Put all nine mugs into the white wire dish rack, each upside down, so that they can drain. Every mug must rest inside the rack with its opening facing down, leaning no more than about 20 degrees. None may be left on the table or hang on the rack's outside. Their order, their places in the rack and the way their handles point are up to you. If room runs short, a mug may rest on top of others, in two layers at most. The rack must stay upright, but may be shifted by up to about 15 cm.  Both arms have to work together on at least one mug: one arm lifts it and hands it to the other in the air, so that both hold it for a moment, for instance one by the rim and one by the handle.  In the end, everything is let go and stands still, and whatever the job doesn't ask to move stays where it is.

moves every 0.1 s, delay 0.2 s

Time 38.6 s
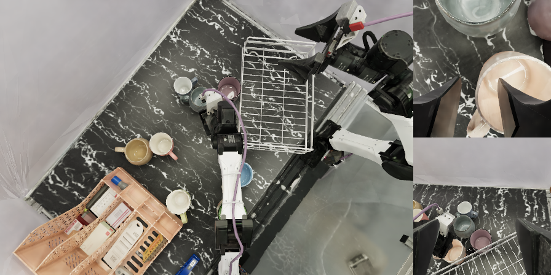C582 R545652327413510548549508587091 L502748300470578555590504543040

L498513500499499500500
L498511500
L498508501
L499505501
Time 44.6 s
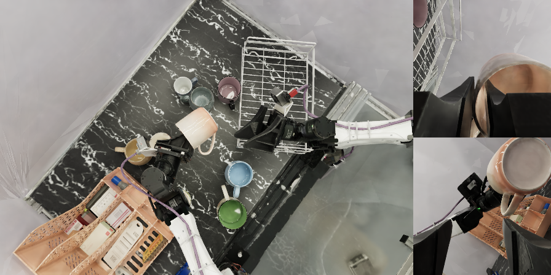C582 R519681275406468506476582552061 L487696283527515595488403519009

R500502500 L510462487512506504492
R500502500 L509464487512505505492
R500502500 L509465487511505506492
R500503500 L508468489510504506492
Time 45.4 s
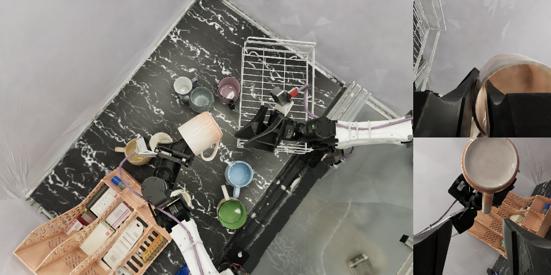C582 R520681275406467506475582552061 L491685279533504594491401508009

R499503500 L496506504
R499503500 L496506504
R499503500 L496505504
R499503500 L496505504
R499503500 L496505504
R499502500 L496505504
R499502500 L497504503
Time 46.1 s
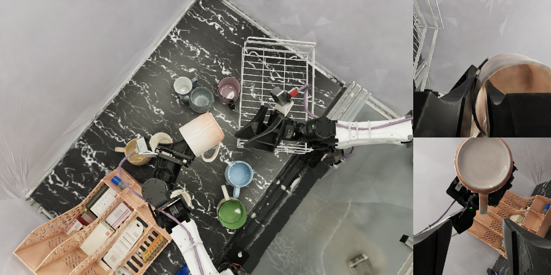C582 R520681275406467506475582552061 L491684279534503594492400506009

R499502500 L498502502
R500502500
R499502500 L500497500
R500502500 L501496499
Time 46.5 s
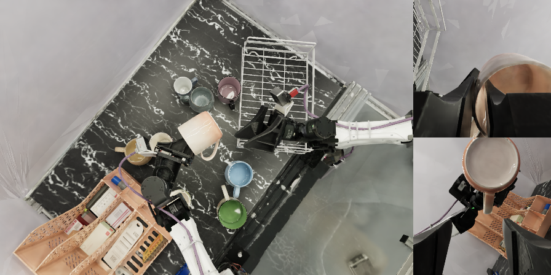C582 R520681275406467506475582552061 L490686280533505594491401508009

L501497499
L501497499
L501497499
L501497499
R497497499498500501500 L501498499
R494494498497499503500 L501498499
R484493497496499503500
R476488496495499504500
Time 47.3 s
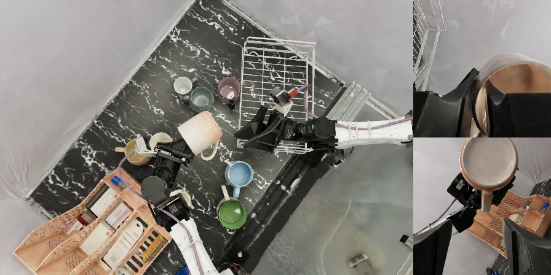C582 R519682275405469506476582552061 L490686280533505594491401508009

R470482494495499505500
R470477493495499507500
R476477495495499507500
R480479496495500507500
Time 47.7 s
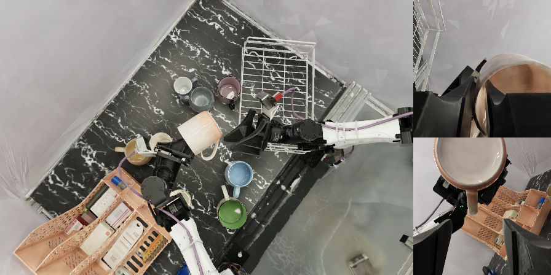C582 R510686273404474505480584551061 L490686280533505594491401508009

R485480497496500507500
R487480496496500507500
R489481497497500506500
R491481498497500506500
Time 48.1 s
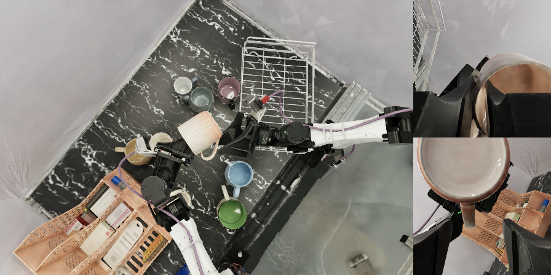C582 R503686271403474505480584550061 L490686280533505594491401508009

R494481500497500507500
R494482500497500506500
R494483499497500506500
R493482498497500506500
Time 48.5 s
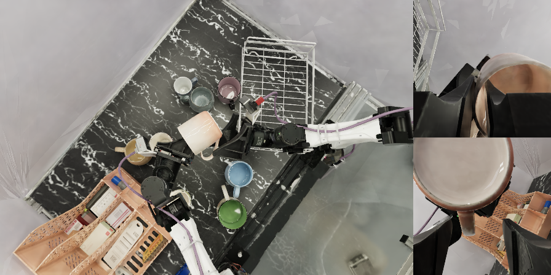C582 R500686270403475505480584550061 L490686280533505594491401508009

R494483498497500506500
R497484500497500506485
R499483501497500506485
R501481501497500506489
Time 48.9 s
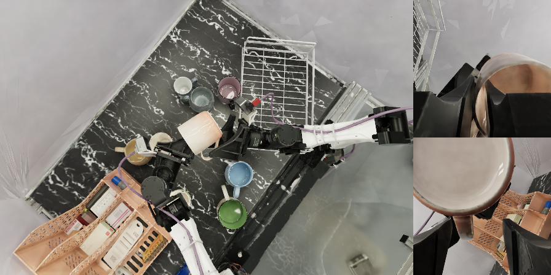C582 R497686269403475505481584550058 L490686280533505594491401508009

R501481501497500506500
R501481501497500506500
R501484501497500506500
R501489501498500504460
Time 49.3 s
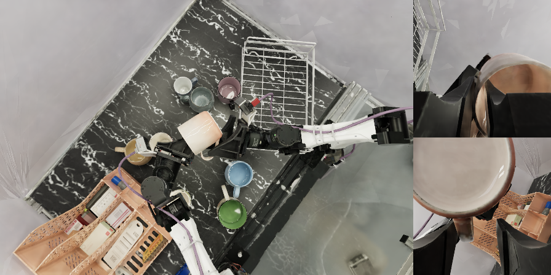C582 R497686269403475505481584550045 L490686280533505594491401508009

R501495501499500502460
R500499500499500500469
R500500500500500500488
R500500500501500500488
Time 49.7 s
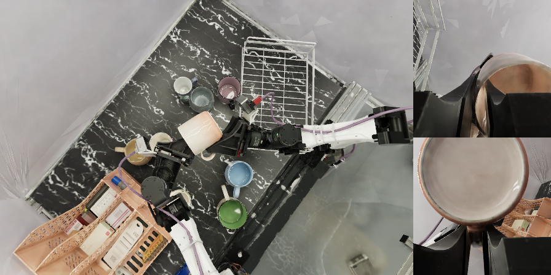C582 R497682269405470506476585548013 L490686279533505594491401508009

R500500500501500500488
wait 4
R499501500 L500500500500500500524
R498502500 L501500500500500500524
R504514503501498496490 L496501496500501500521
R512520506502496494490 L491506493
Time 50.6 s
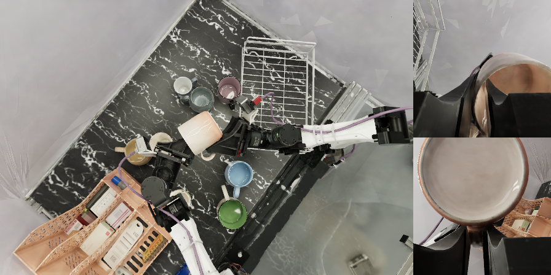C582 R497682269405470506476585548013 L490686279533504594491401508010

R519525509506494490490 L480512488496502499500
R526528512511493487490 L469516485495500499500
R528524515516492486490 L464519483491495504500
R527520512520490485490 L468522483488492510500
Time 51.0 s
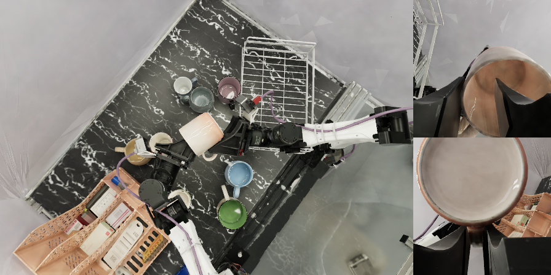C582 R499684270404472502476584549013 L489684276536504593492401507032

R526515506522487486490 L483531484483493514500
R528505500522485490490 L494542483478494515500
R529497497523483493490 L499552481474495515500
R529491497523483495490 L499559479471495515500
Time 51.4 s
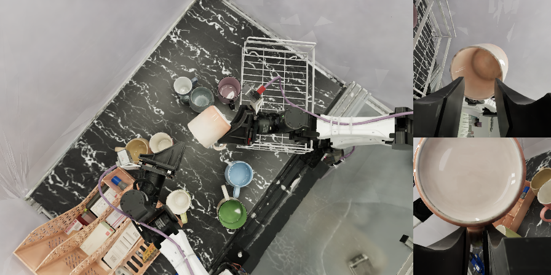C582 R506692277401490494488579560013 L480683271528511595503401510032

R530490499524482496490 L502561477469497515500
R531493499524482496490 L505559475468499516500
R531497500524482495490 L507555472468500516500
R532501500523482494490 L507552469468501516500
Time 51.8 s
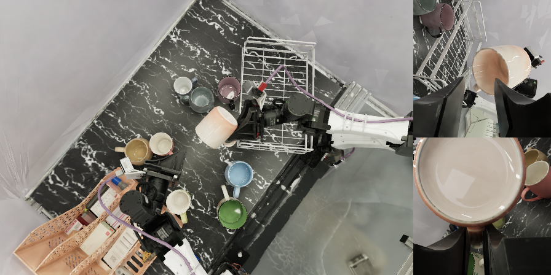C582 R512694279402504480488568572013 L479690266519532593520406528032

R532504500523481494490 L508550466468502516505
R532506502523481494490 L506547465468502516505
R532509503523481494490 L504546464468503516506
R533511504522481494490 L503544463468503515500
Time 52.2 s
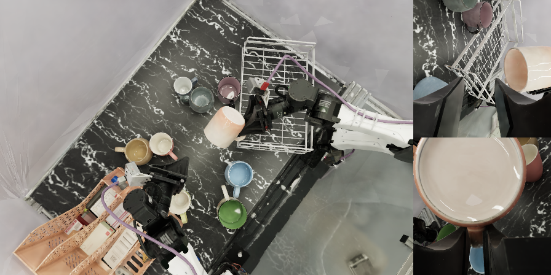C582 R519697282406518470484554583013 L480697259510553584536419547035

R532514504521481494490 L502543462467503515500
R532517505520481493490 L501543461467503514500
R532518505519480493490 L500542461466503514500
R533517504518480493490 L499542461466504514500
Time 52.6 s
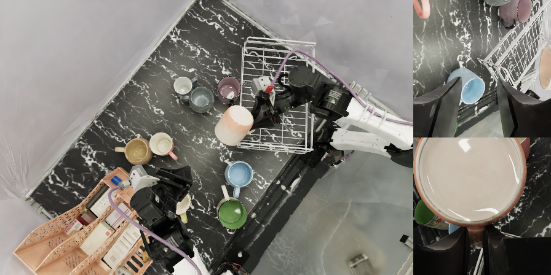C582 R527700287413533464477537590013 L480702252499570571549438561039

R533516503516479494490 L498540461465504514500
R534515502515479494490 L497539461465504513500
R535516503514479493490 L495541463465503513500
R536516505514480492490 L494544464465503512500
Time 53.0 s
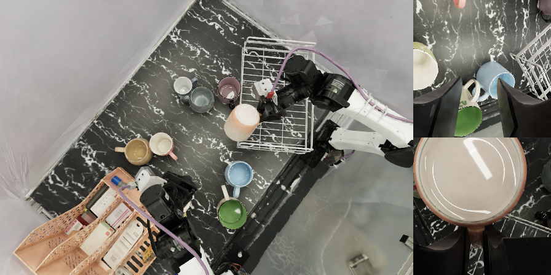C582 R534707292421549463468520593013 L479706244487582556559461570039

R537517506513479492490 L495551470467503509500
R538517507513479491490 L496557475470503506500
R538518508512478491490 L499558479475502501500
R536517506510479492490 L502557481479501498500
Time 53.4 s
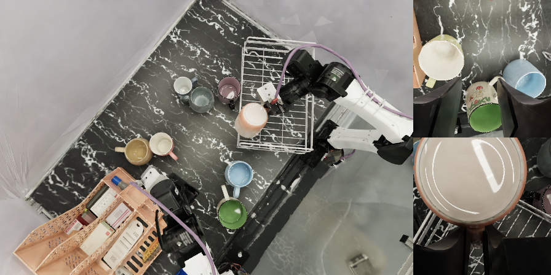C582 R542712298432562461455507589013 L478710239476588541565483574039

R529512501505482494490 L502547486483501497500
R523513495501485495490 L502537488486501497500
R518512491498488496490 L503531489487501497500
R515512489497491497490 L504531488487501497500
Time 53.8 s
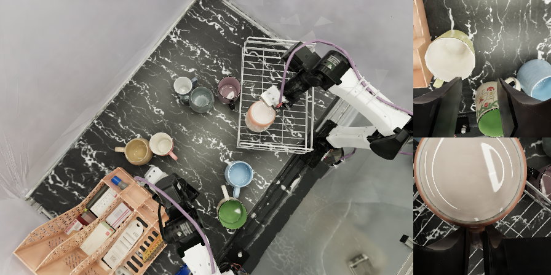C582 R549718304444573461441498581013 L477718236475591533565490575039

R514512488495493497490 L504531487486501497500
R514513487493495496490 L504531486486501497500
R511512485492497496490 L504527488487501497500
R509511483491499497490 L504519490490501497500
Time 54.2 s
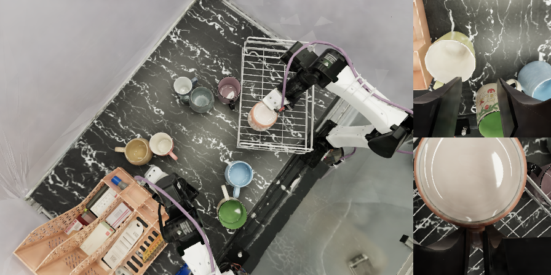C582 R551721306449576460433494574013 L477720236475591532565492575039

R506511482491499498490 L504509493494501498500
R503510482491500499490 L503502495
R503506483492500500490 L502499497
R504503484492500500490 L501499498
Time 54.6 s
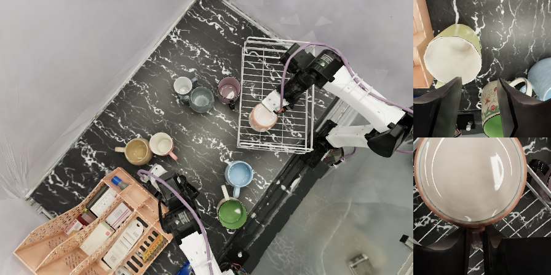C582 R552724306451577459432495573013 L477725234477595523566497575039

R505500483492500499490
R505500482491500499490
R506500481491500499490
R506500482491500499490
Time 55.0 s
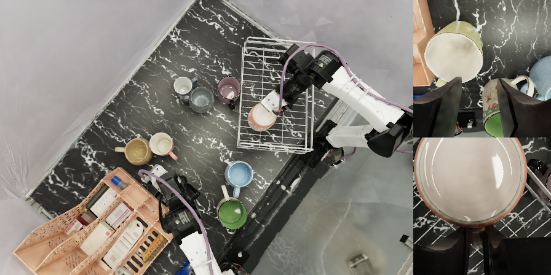C582 R551725306450577460432494573013 L478726233478595522566498575039

R506499483491500499490
R504496485492501500490
R502495487494501501490
R502496490495501501490
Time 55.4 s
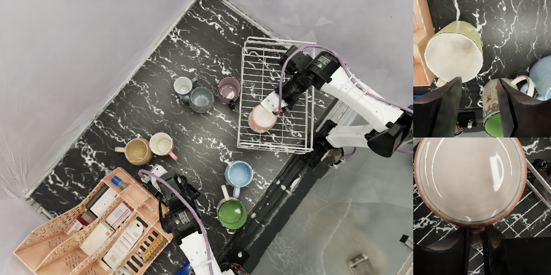C582 R552726305451577458432497573013 L478726233478595522566498575039

R501497493497500500490
R500499497
hold
R499500502
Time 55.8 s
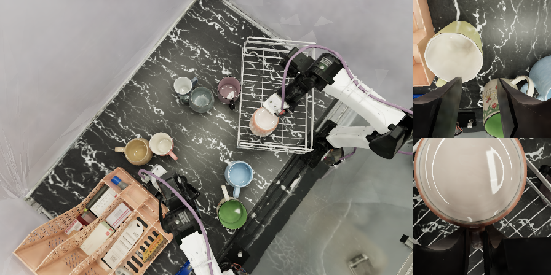C582 R552725302450574455432499574013 L478726233478595522566498575039

R499500502
R499501502
R499500502
R499500502
R499501502
R499500502
R499500502
R499500502
R499500502
R499499502
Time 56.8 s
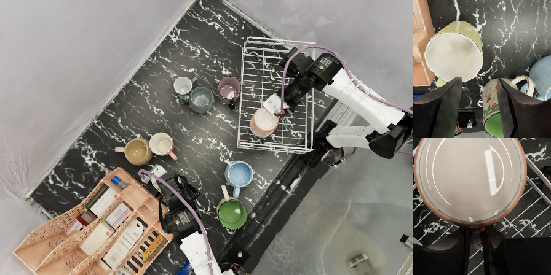C582 R552725301451574454432501574013 L478725233478595523566498575039

R499499502
R496503502501500501490 L499508504501500501500
R494508501502501502490 L498516507502500501500
R492517498 L497529507
R491525496 L497535508
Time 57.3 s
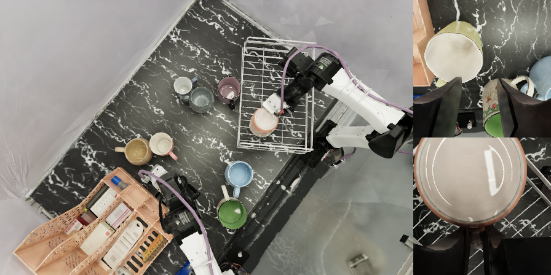C582 R552725302451574454432500573013 L478726233478595523566498575039

R494522496501502502490 L497526509503499501500
R493522497502503503490 L497522509503500502500
R492521498503503503490 L497519510504500502500
R492521496503502503490 L498522507
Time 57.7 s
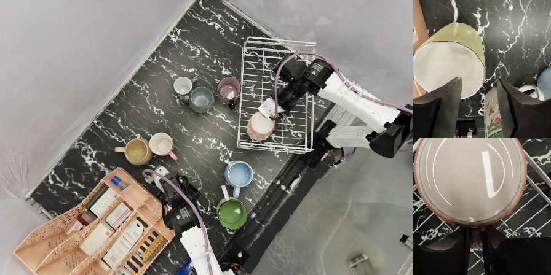C582 R551731299452574453432502573013 L478736232479596520566499575039

R493519496503502503490 L499518506
R495516499503503503490 L498512507502500501500
R496513500504503503490 L499508507
R496511501504502503490 L499508506
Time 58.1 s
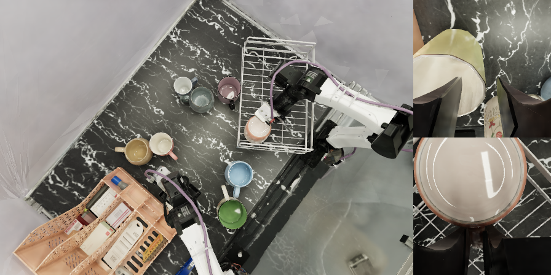C582 R549737297451574453433503574013 L478743233478595522566498575039

R496510501504502502490 L500509504
R497510501503502502490 L500507503
R498511501503502501490 L501506503
R499510502503502501490 L501504503
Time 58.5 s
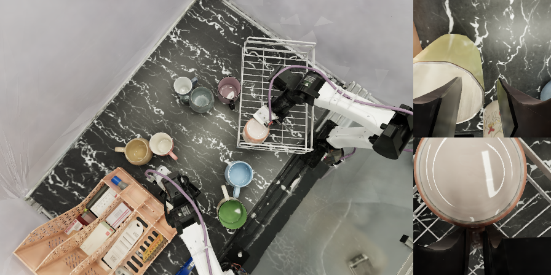C582 R548740296450573453433502574013 L478744234477595523566497575039

R499508502503501501490 L501504503
R500506503504501502490 L501504502
R500505503504501501490 L501504502
R501505503503501501490 L500504502
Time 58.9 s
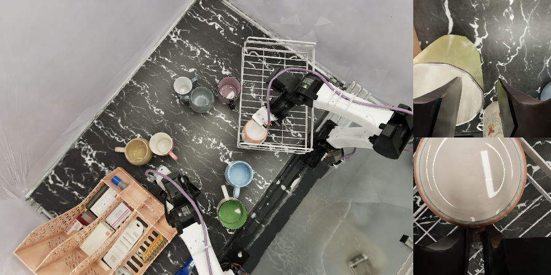C582 R548742295450573453434502575013 L478744234477594524566497575039

R501504503503501501490 L500503501
R501503504504501501490 L500503501
R501503504503501501490 L500503500
R500501504503501501490 L500503500
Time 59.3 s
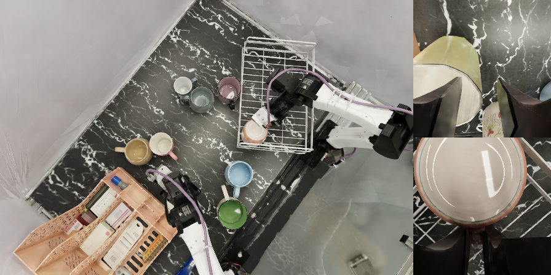C582 R548743295450573454434502575013 L478744234477594524566497575039

R500501504 L500502500
R500501503
R501501502
hold
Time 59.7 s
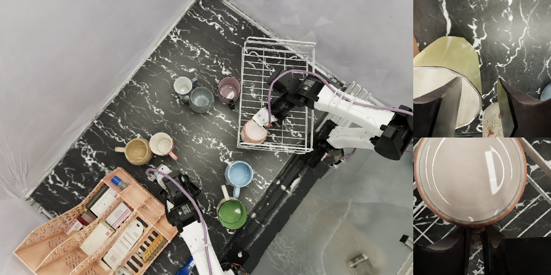C582 R547743295449573455434499575013 L478745234478595523566497575039

hold
hold
R501500499500500499530 L500500499499500500461
R501501498500500499530 L500501499499500499461
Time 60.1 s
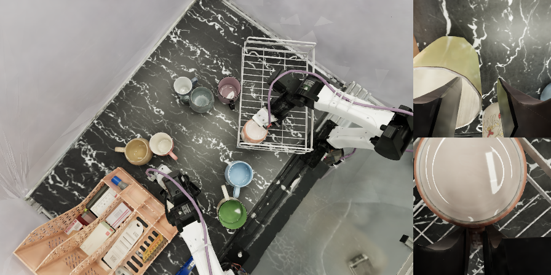C582 R548743296449574456434499575013 L478745234478595523566497575039

R503493502500500500526 L501490498499500499475
R505486505 L502478497499500499493
R508482505498500499500 L505464500502500496493
R510478504 L507450504505500494493
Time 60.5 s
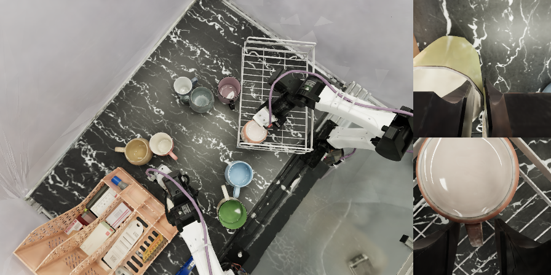C582 R547742296448573457434498575041 L478745234478595523566498575007

R512483500497498498500 L505450508508500495493
R514478499495497498500 L507449512514498493493
R515472500494497499500 L509451514519497490493
R506463495490503501500 L509447518524496488493
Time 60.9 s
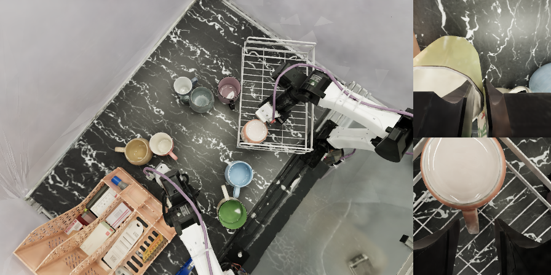C582 R548736298446573458435497576041 L480737236483595525566493574007

R498460486484507503500 L508440524529496488493
R489466476480510504500 L507436530533497489493
R483469473477512506500 L507434534535498489493
R480474473475513505505 L507437534535498488493
